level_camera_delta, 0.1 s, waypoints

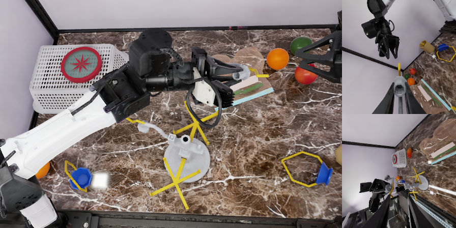R 239 464 324, -79 49 37, 48 87 -13, 34. L 100 473 298, 98 17 10, -8 82 -56, 21. Camera 850, -7 91 41, 100 7 0

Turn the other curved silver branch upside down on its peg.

R466462506471499541499 L506453516521498481479
